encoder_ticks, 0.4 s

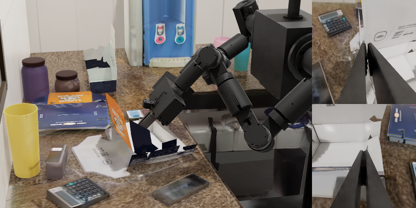R joints 158 -115 16 68 17 -87 -112, 509 29 81, 71 18 -68, 24 -97 0, 0. L joints -136 -88 138 -104 -7 103 -51, 577 238 131, 67 -6 -74, -3 -100 6, 2. Camera 801 1649 796, -18 -91 -38, -98 19 0
3848,744,2226,2822,2241,1062,769,0,496,1046,3619,863,1967,3221,1469,2

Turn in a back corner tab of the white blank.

3847,744,2226,2822,2240,1061,769,0,486,1042,3604,888,1947,3215,1478,0
